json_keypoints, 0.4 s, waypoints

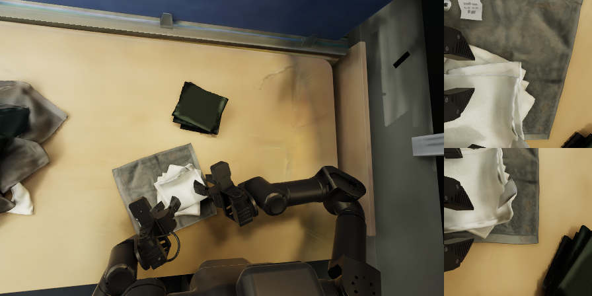R 275 43 70, 25 29 -92, 40 -90 -18, 41. L 200 166 52, 31 -19 -93, 39 -87 31, 40. Camera 306 215 1018, 9 -25 -96, -2 -97 25
{"right": {"points": [245.1, 7.6, 180.4, 262.8, 70.1, 75.0, 287.4, 15.4, 64.3]}, "left": {"points": [162.7, 188.8, 163.7, 211.9, 139.5, 61.5, 188.7, 191.6, 42.8]}}

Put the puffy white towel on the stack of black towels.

{"right": {"points": [241.3, 8.8, 180.6, 256.7, 72.7, 75.4, 282.7, 16.2, 63.8]}, "left": {"points": [164.4, 189.0, 164.8, 215.2, 138.8, 63.3, 190.3, 193.4, 43.5]}}
